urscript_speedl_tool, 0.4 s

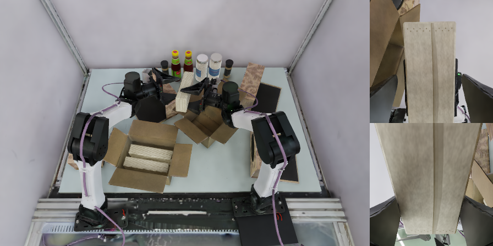R -9 725 543, -92 7 38, -3 97 -24, 70. L -43 741 609, 86 15 48, 4 -97 23, 84. Camera 951, -1 86 50, 100 1 0

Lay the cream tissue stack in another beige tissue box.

speedl(in_tool([0.000, 0.000, 0.000, 0.00, 0.00, 0.00]), a=5) # right
rq_move(66) # right
speedl(in_tool([-0.023, 0.001, 0.030, 0.00, 0.00, 0.00]), a=5) # left
rq_move(1) # left
